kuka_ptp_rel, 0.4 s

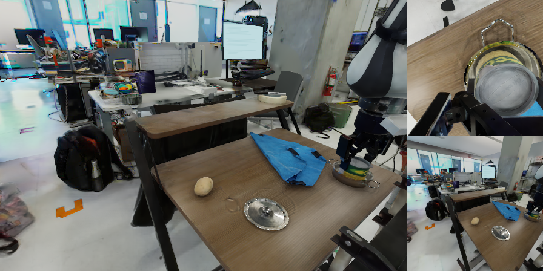R joints -6 39 -11 -129 26 167 -20, 479 -190 45, 1 -1 -100, 33 94 -1, 64. Camera 275 438 355, 77 -48 -42, -51 -86 3

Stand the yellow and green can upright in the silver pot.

PTP_REL {A1 0.08, A2 -0.02, A3 0.01, A4 -0.08, A5 0.06, A6 0.02, A7 0.03}
GRIP(24.7)
